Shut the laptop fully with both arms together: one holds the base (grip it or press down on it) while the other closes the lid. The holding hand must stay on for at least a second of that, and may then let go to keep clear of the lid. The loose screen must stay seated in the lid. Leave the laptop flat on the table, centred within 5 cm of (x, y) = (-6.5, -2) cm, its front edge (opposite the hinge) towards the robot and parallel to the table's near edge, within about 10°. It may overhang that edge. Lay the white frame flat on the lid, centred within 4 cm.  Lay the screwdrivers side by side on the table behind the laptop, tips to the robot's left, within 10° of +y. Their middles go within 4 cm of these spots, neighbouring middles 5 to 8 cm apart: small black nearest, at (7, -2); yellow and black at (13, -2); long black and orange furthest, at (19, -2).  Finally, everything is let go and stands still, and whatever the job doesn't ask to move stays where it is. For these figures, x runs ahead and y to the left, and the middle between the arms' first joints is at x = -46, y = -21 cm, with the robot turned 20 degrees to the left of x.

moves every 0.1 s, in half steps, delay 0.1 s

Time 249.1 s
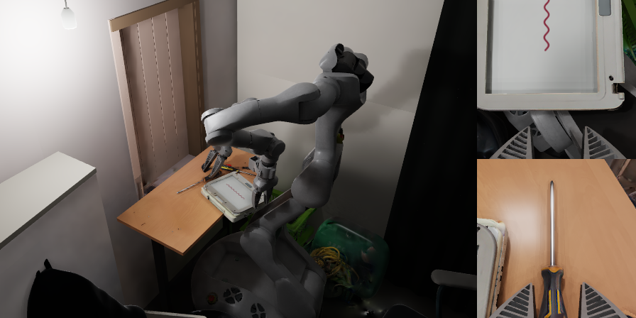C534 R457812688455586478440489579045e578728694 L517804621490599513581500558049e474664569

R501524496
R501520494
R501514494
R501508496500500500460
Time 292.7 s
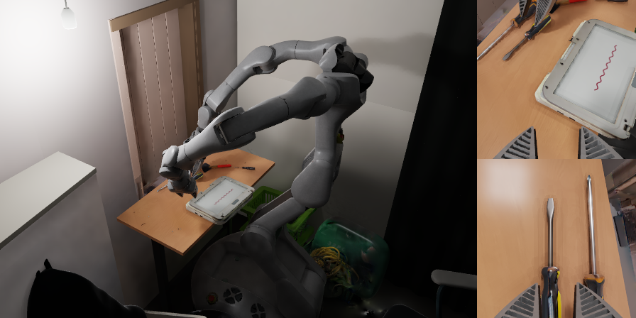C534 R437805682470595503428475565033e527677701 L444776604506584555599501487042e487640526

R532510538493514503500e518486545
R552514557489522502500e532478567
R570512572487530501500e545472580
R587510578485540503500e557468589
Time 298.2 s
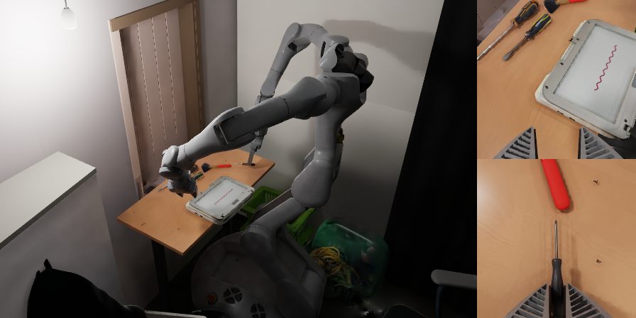C534 R508811710483598503518500598012e570664740 L444776604506584555599501487042e487640526

R500472502
R500472502
R501470502
R501480502
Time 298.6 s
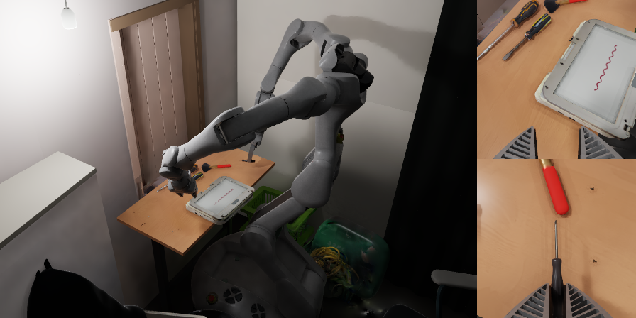C534 R508806710483598503518500598012e571661741 L444776604506584555599501487042e487640526

R501492502
hold
hold
hold
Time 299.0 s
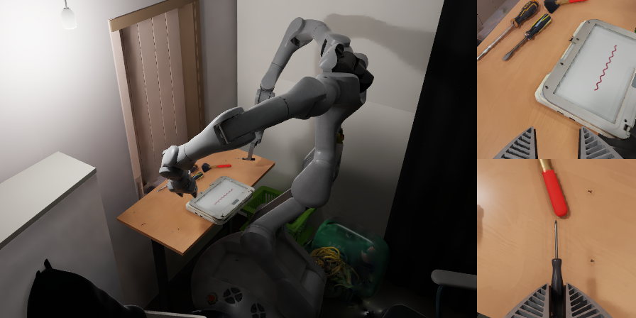C534 R508804710483598504518500598012e572660741 L444776604506584555599501487042e487640526

hold
R492500500500496500490e494500499
R466502498501488504490e481504495
R425504495500476510490e465508490
R396506486501464513490e448514484
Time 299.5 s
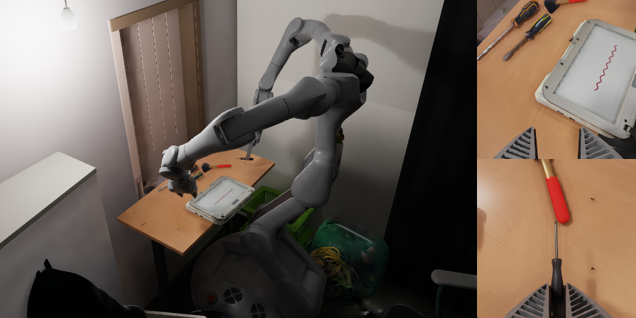C534 R503804710481598503513500599012e569661741 L444776604506584555599501487042e487640526

R380508476503454513490e434520474
R374510460503446513490e426526466
R377514447502442509490e420532457
R382514433503442505490e418540446
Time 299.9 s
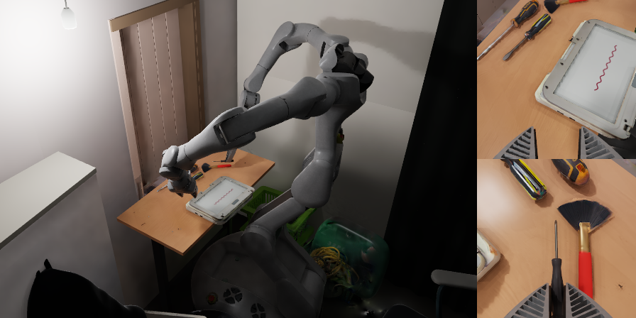C534 R478804705471596496480498598012e557664735 L444776604506584555599501487042e487640526

R394514426504444501490e418546436
R414518420505448497490e425550427
R430518420506454493490e430552420
R448516422506460491490e439552416
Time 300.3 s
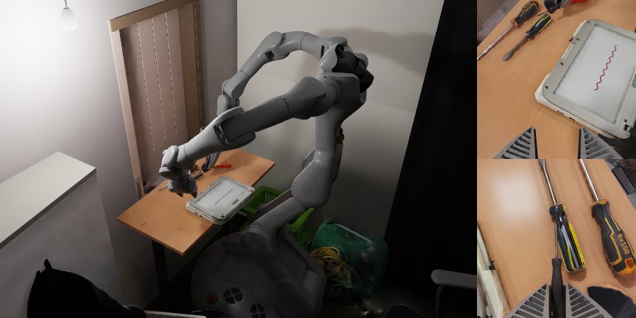C534 R456805691473595488445494583012e542672723 L444776604506584555599501487042e487640526

R466514426505470489490e450550416
R480514434505478487490e459548419
R493512443503484486490e469542423
R503512451501490488490e478534435
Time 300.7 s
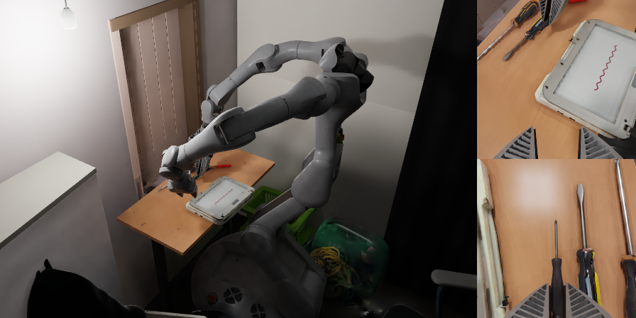C534 R448806678482597487429496571012e532681708 L444776604506584555599501487042e487640526

R506510464500494490490e487526450
R507508477501496494490e491516467
R507506487e497508485
R503502495
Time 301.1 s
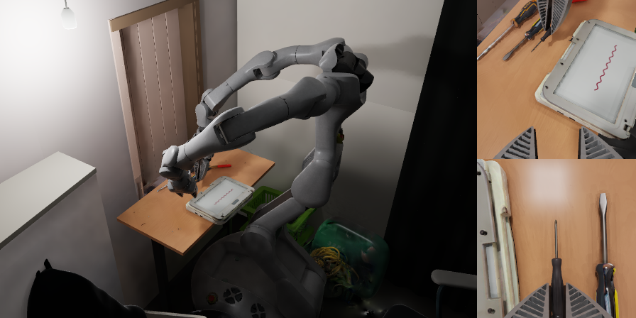C534 R448807672487598488426499568012e530685699 L444776604506584555599501487042e487640526

hold
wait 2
R500512500
R500522500
R501526496
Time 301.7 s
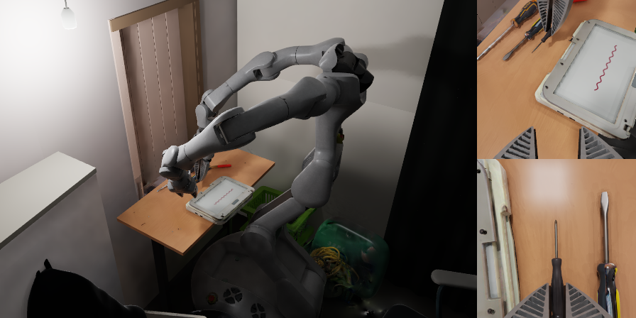C534 R448808672487598488426499568012e530686699 L444776604506584555599501487042e487640526

R503528497
R503518497
R503516497
R500516498
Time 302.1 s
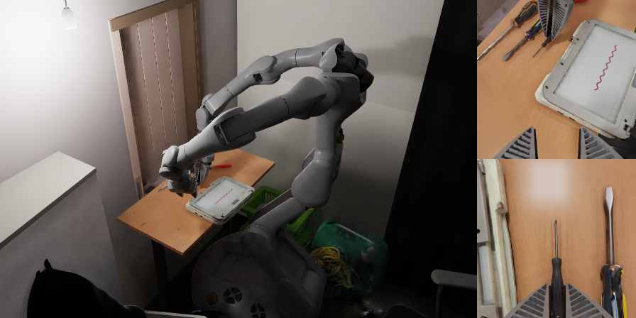C534 R448812672487598488426499568012e530689696 L444776604506584555599501487042e487640526

R502518499
R503512497
R503510497
R500510498
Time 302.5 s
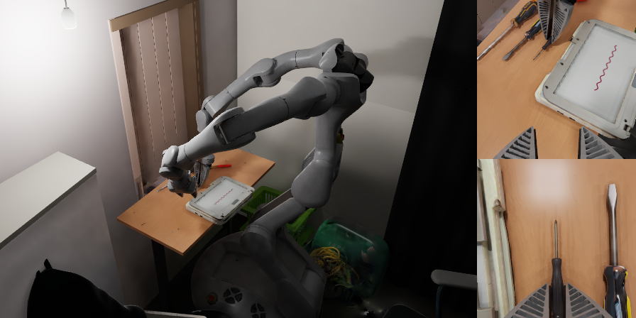C534 R449815672487598488426499568012e530691694 L444776604506584555599501487042e487640526

R502512499
R502512499
R502512499
R500508498
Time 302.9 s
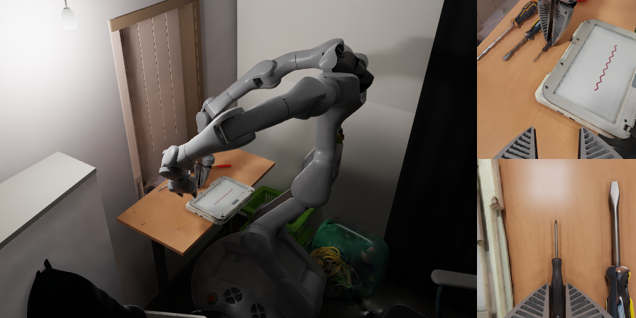C534 R449817672487598488426499568012e531692693 L444776604506584555599501487042e487640526

R500504498
hold
hold
hold
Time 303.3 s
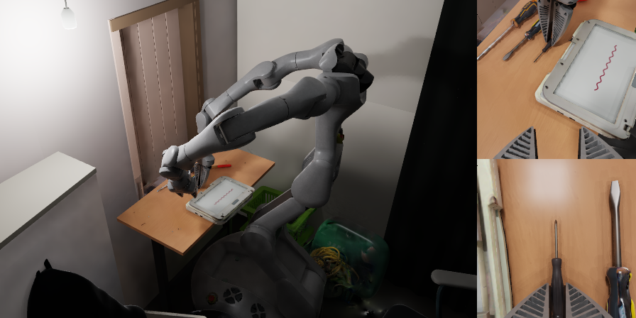C534 R448817672487598488426499568012e531693692 L444776604506584555599501487042e487640526

R502502499500500498515
R502502500500500498515
R500500500500500500514
hold
hold
